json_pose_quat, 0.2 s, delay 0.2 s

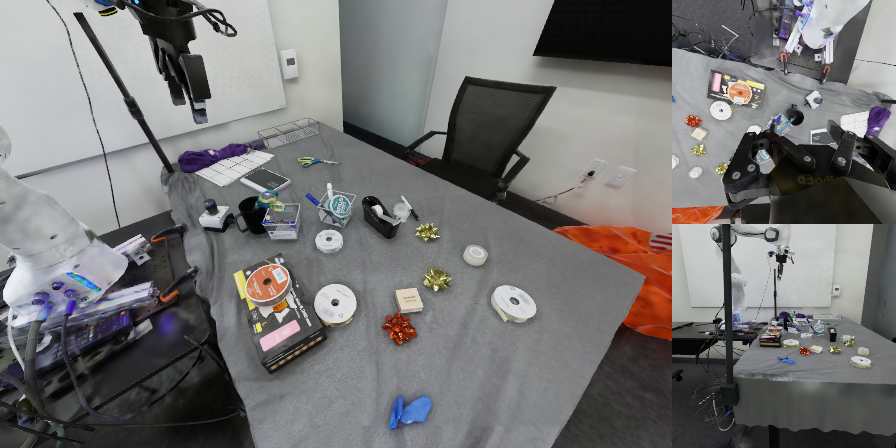R 350 -117 406, -16 14 -98, -16 97 17, 88. Camera 307 -655 536, 40 62 -67, 81 -58 -6
{"arm": {"position": [0.350, -0.117, 0.406], "rotation": [0.076, 0.085, -0.990, -0.079], "gripper": 0.088}}

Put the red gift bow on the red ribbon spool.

{"arm": {"position": [0.403, -0.238, 0.355], "rotation": [0.060, 0.069, -0.994, -0.052]}}
